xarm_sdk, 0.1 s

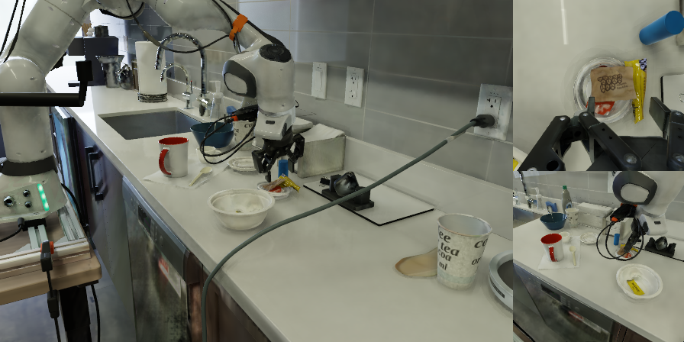R 562 -313 63, 23 27 -93, 97 -7 22, 68. Camera -41 -1238 451, 47 82 -33, 87 -50 0
arm.set_servo_cartesian([562.0, -313.4, 62.8, 166.6, -16.3, 90.0])
arm.set_gripper_position(653)

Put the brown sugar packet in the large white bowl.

arm.set_servo_cartesian([561.2, -313.7, 62.1, 167.0, -16.8, 89.7])
arm.set_gripper_position(647)
